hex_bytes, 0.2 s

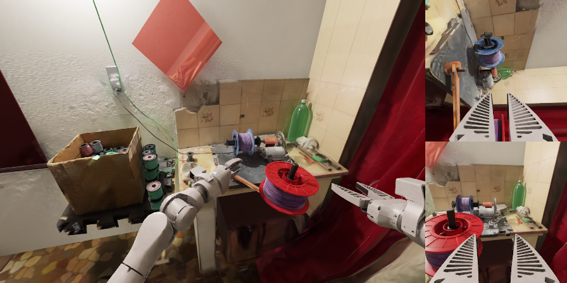R 446 394 439, -6 30 95, 100 0 7, 76. L 106 411 598, 61 9 79, 12 -99 2, 31. Base. Camera 613, 0 45 89, 100 0 0

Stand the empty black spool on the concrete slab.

86C8188057CB80F8055CA81B7F27CB805808806BC8800800800
